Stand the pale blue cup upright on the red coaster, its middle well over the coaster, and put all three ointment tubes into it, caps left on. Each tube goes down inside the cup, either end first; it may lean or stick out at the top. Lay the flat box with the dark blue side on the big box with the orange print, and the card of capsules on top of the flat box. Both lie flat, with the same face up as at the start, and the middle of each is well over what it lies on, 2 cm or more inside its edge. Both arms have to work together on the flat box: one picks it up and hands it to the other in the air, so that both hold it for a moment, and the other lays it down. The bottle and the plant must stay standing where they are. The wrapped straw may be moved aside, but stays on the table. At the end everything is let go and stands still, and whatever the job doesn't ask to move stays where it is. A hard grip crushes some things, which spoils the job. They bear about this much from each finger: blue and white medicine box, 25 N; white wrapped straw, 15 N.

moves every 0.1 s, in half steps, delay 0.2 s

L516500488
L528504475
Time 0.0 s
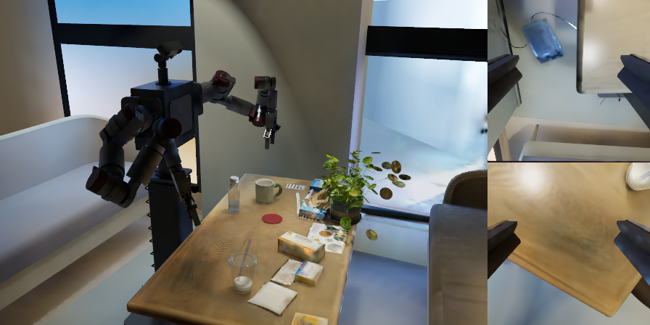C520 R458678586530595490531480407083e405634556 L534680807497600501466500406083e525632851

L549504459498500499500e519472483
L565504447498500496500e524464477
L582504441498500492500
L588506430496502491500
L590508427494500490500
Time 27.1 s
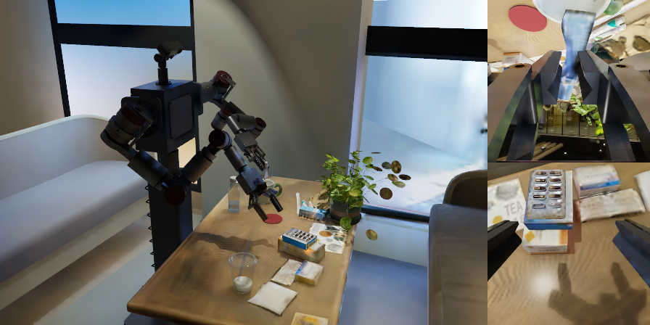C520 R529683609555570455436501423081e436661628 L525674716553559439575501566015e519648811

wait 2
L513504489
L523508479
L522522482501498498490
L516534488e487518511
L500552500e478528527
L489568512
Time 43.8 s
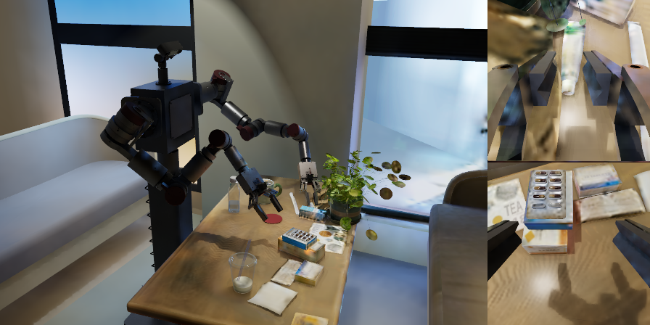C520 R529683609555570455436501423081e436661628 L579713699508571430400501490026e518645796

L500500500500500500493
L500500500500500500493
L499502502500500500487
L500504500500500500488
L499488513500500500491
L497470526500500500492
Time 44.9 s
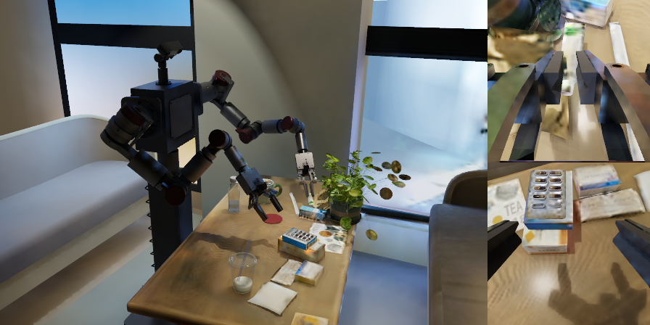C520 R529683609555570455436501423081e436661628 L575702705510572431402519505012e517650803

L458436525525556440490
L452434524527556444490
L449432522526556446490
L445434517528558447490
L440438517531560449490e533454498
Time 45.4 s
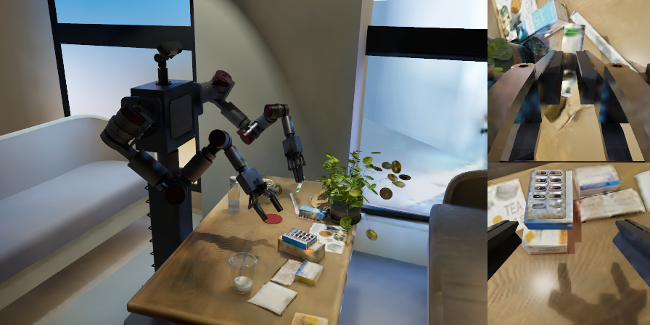C520 R529683609555570455436501423081e436661628 L563686712518579442444557560012e519648809

L435442514530562451490e534446489
L432448514532562451490
L428462514534562452490
L424470512536564453490
L423488510533558461490
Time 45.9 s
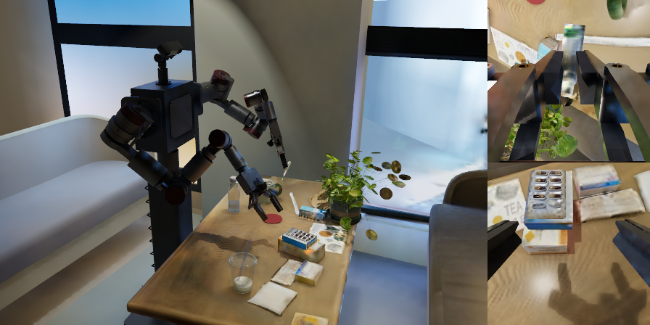C520 R529683609555570455436501423081e436661628 L546672717527584454516544589012e526637806

L425502506529552468490
L440512505518532480490
L454516504507512492490
L475512504504504498490
L493504501
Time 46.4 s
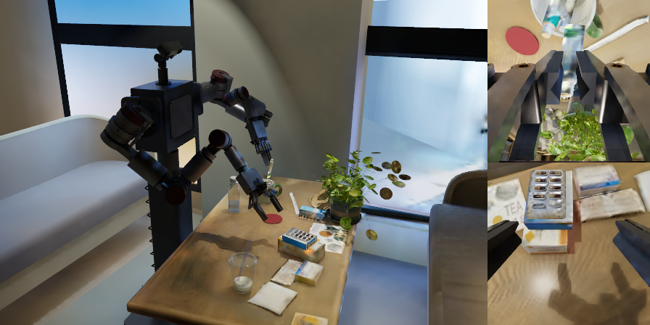C520 R529683609555570455436501423081e436661628 L528671719533586462562511578012e526630797

hold
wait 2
L509508492
L521514480
L513532485
L501548494
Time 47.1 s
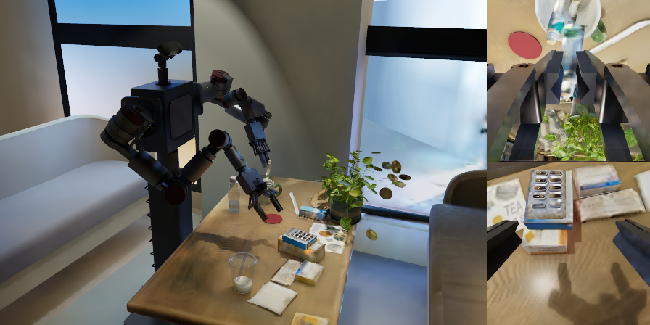C520 R529683609555570455436501423081e436661628 L527672718533586462563510577012e525631796

L489564503
L482576508
L483566509
L486552508
L490536506
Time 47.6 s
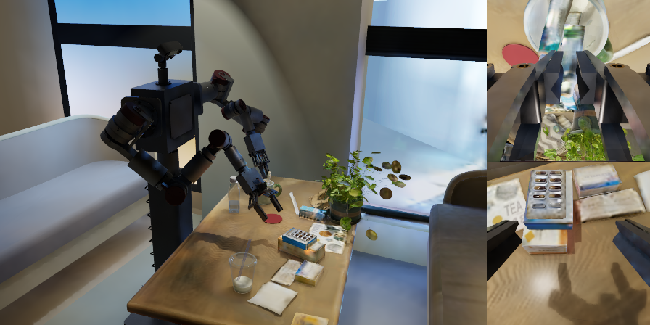C520 R529683609555570455436501423081e436661628 L526687716533586462563509577012e523638800

L493526505
L494514503
L497504501
hold
hold
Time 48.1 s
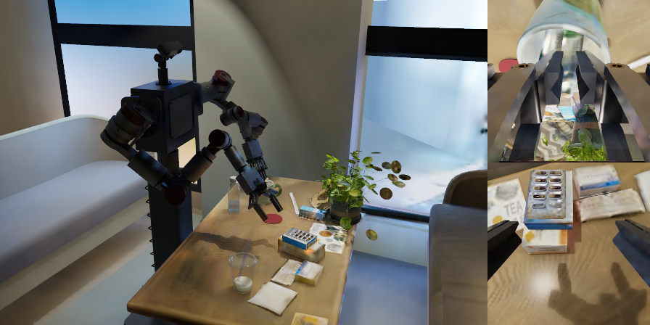C520 R529683609555570455436501423081e436661628 L524694717533586462563509577012e521643802

L499500502500502500514
L499500502500502500511
L500500500500500500507
hold
L493484508
L489470515
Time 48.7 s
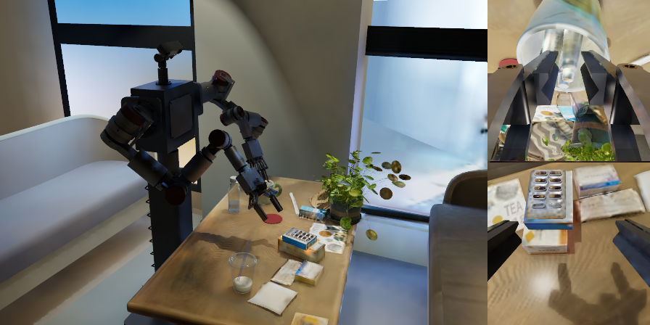C520 R529683609555570455436501423081e436661628 L524694717533586462563510577022e521642803

L487466515498496503500
L486464513496492507500
L489476507490474517500
L493486505486456529500
L491488504483442539500
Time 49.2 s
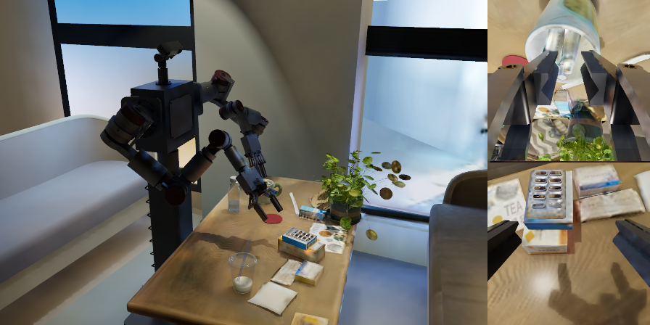C520 R529683609555570455436501423081e436661628 L522687721532587462557514581022e521642801

L489490503482434545500
L486490504483432546500
L485490503485430547500
L485492503488430546500
L486492501489430544500
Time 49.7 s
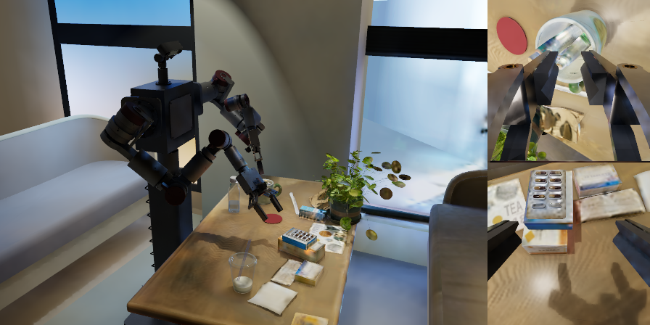C520 R529683609555570455436501423081e436661628 L520683723520591463490539591022e516646798

L486492501493430544500
L486494501495428545500e501494489
L488496498496430544500e510490499
L497498501500432541500
L496502500504444534500
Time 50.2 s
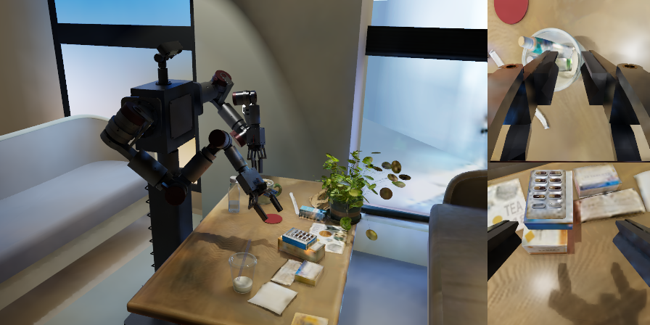C520 R529683609555570455436501423081e436661628 L515682723504593464419524554022e511649793

L493504496503456527500e511492501
L495514493501474514500e517494519
L502524492501494503500
L500516496
L500506500
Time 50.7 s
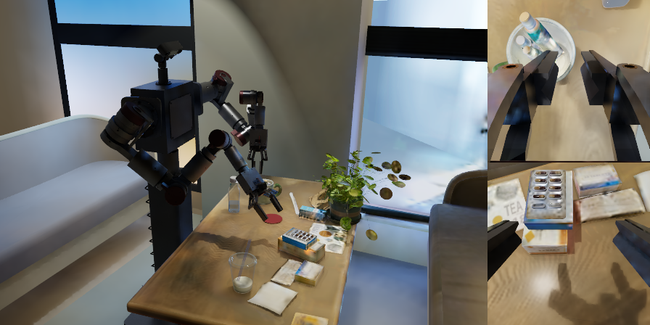C520 R529683609555570455436501423081e436661628 L515684722496594465401501516022e513648793

hold
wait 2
L498516495500500500506
L496532491499498502506
L493544487
L495552484
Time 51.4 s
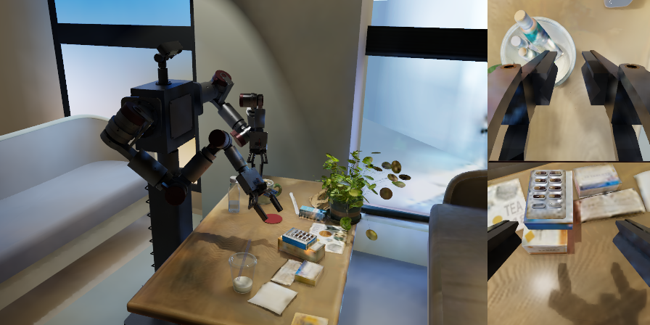C520 R529683609555570455436501423081e436661628 L514687721495594465401500515025e512650794

L496544486e498508515
L496532491e504502514
L501516498
L500504500
hold
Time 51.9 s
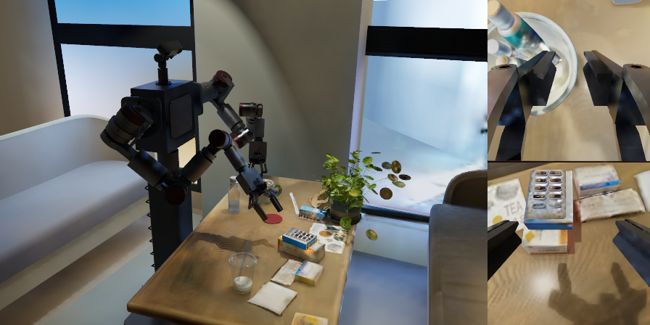C520 R529683609555570455436501423081e436661628 L514697717495593465401500514027e510653797

hold
L500500500500500500474
L500500500500500500474
L500500500500500500487
L500500500500500500492
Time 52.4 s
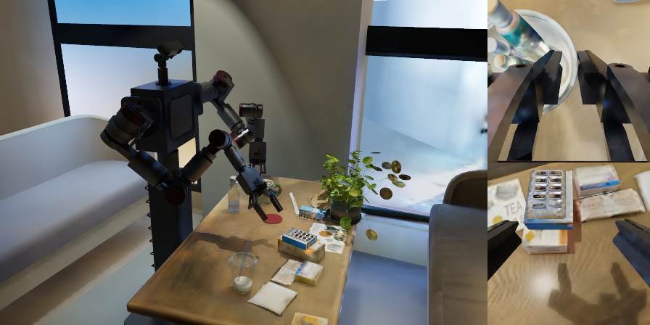C520 R529683609555570455436501423081e436661628 L514698717495594465401500514012e510653797

L501486498500500500492
L501472498500500500492
L503460470
L506452444e526446450
L509458411e524430438
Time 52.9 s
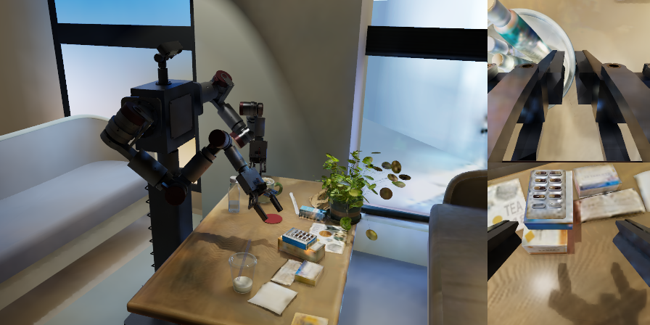C520 R529683609555570455436501423081e436661628 L514695717495594466401500514009e511650795

L515468389
L511478380
L510488377
L508502388e479412424
L505510397499500497492e465410427
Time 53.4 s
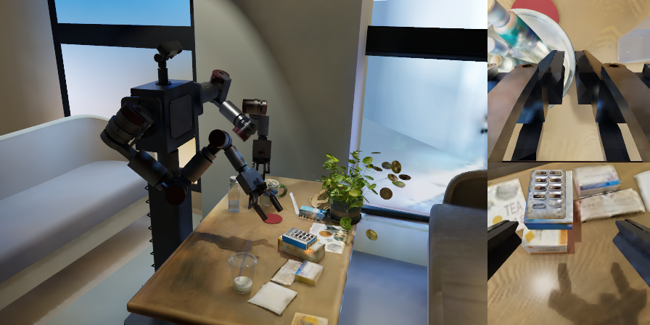C520 R529683609555570455436501423081e436661628 L518688692495594466401499513009e512634778

L507516426
L502520448
L498524471
L506518485e486470485
L501518494e488482489
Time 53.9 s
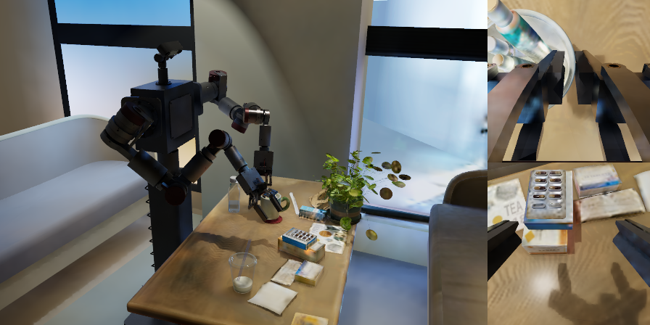C520 R529683609555570455436501423081e436661628 L518694672495594466401500514009e505616763

L504512498
L503506499
L500502500
hold
Le496494495
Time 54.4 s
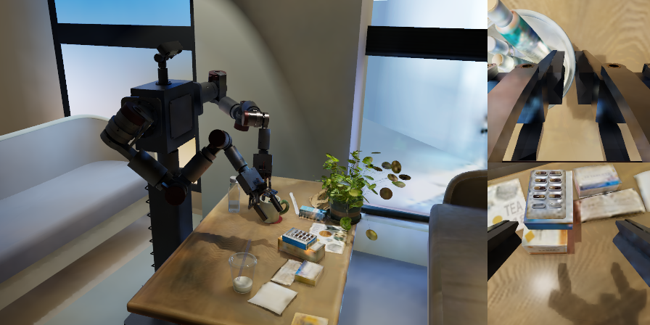C520 R529683609555570455436501423081e436661628 L517696670495594466401500514009e503613761

Le494494494
L504502500e494496494
Le494496494
hold
L502500501501500498519
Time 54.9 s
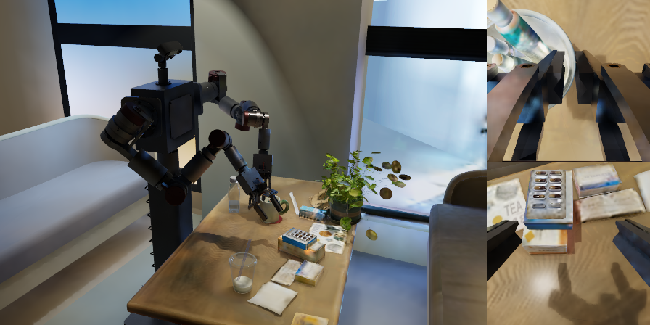C520 R529683609555570455436501423081e436661628 L517696670495594465401500514009e503612761

L502500501501500498519
L502500501500500500514
hold
L501482507
L502464513
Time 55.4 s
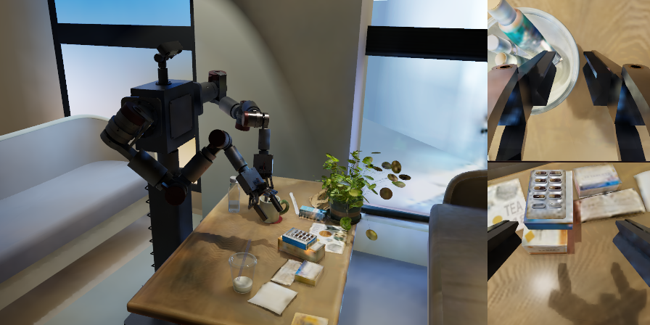C520 R529683609555570455436501423081e436661628 L518697670496594466401501514026e504612761

L509432526e555458533
L509406533e560442541
L518396538
L514396536
L511420525
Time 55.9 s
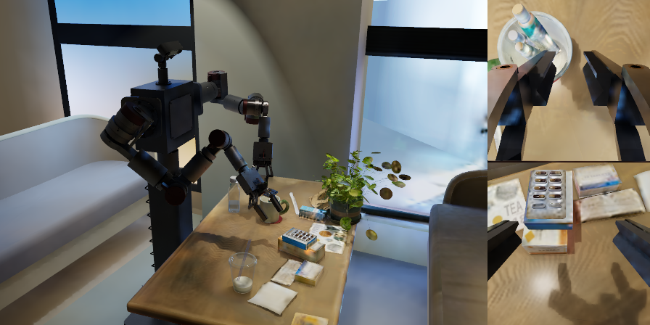C520 R529683609555570455436501423081e436661628 L518682676495594466401500514026e514605768

L509444517
L504472509
L501492503
hold
hold
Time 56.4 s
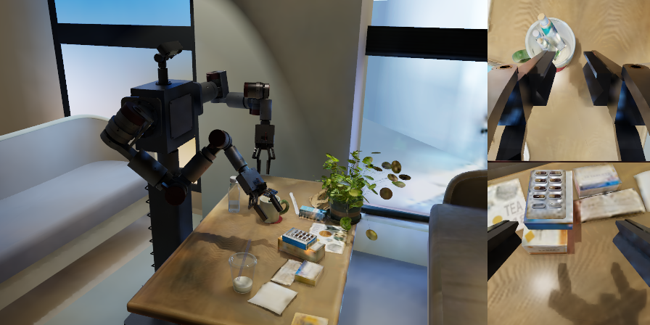C520 R529683609555570455436501423081e436661628 L520667681496594466401501514026e519597773

hold
hold
hold
hold
hold
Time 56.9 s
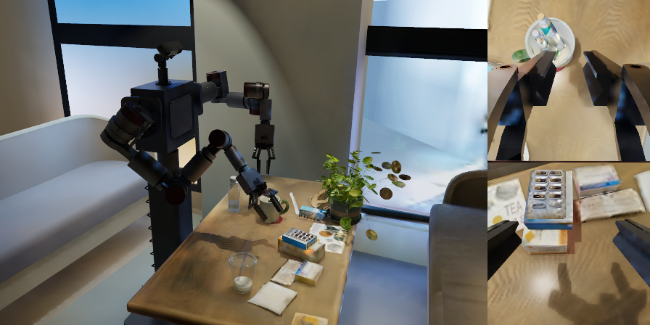C520 R529683609555570455436501423081e436661628 L520667681496594466401501514026e519597773

hold
hold
hold
hold
hold
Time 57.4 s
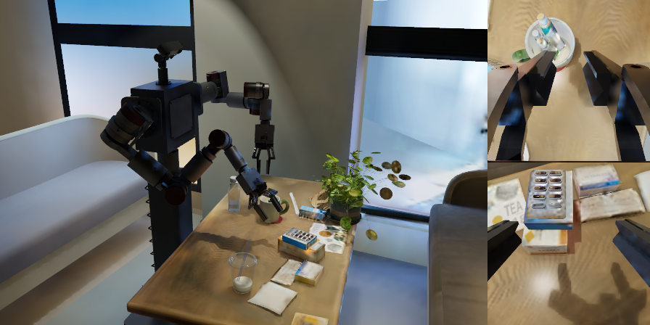C520 R529683609555570455436501423081e436661628 L520667681496594466401501514026e519597773

hold
hold
hold
hold
hold
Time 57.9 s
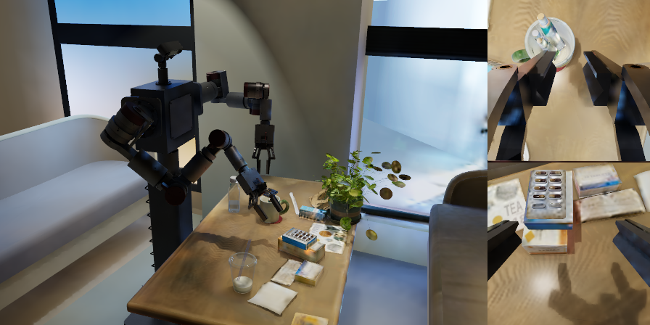C520 R529683609555570455436501423081e436661628 L520667681496594466401501514026e519597773

done
